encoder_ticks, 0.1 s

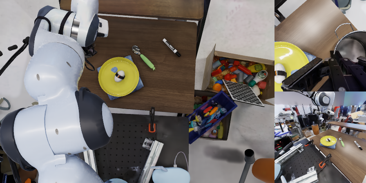R joints 27 32 -15 -106 27 123 36, 549 193 142, -27 20 -94, 63 78 -1, 5. Camera 209 -75 1169, 20 3 -98, 8 -100 -1
2357,2416,1882,842,2350,3442,2454,5

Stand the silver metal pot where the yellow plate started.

2351,2525,1911,926,2385,3474,2461,0
